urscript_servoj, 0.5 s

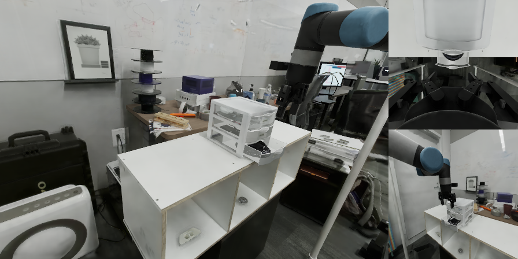R joints -203 -83 105 -114 -89 -24, 537 -76 482, 4 0 -100, 3 -100 0, 85. Camera 266 533 653, 71 -59 -39, -61 -79 8
servoj([-3.5405, -1.4498, 1.8342, -1.9944, -1.5518, -0.4265])
rq_move(1)

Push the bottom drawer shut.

servoj([-3.5820, -1.4989, 2.0099, -2.2391, -1.4857, -0.4616])
rq_move(0)
